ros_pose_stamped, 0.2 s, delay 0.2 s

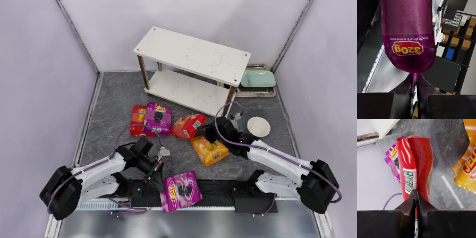R 246 -69 163, 71 36 -60, -49 -35 -80, 2. L -11 103 110, -48 -78 -40, -18 -36 91, 2. Camera -167 11 973, 50 2 -87, 0 -100 -3
right_pose: {position: {x: 0.2459, y: -0.0686, z: 0.1635}, orientation: {x: -0.783, y: 0.432, z: -0.252, w: 0.370}}
right_gripper: {position: 0.0017}
left_pose: {position: {x: -0.0106, y: 0.1027, z: 0.1103}, orientation: {x: 0.810, y: -0.212, z: -0.160, w: 0.522}}
left_gripper: {position: 0.0016}

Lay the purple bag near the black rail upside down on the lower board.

right_pose: {position: {x: 0.2503, y: -0.0645, z: 0.1695}, orientation: {x: -0.775, y: 0.432, z: -0.253, w: 0.385}}
right_gripper: {position: 0.0000}
left_pose: {position: {x: 0.0005, y: 0.0931, z: 0.1363}, orientation: {x: 0.785, y: -0.248, z: -0.116, w: 0.555}}
left_gripper: {position: 0.0000}
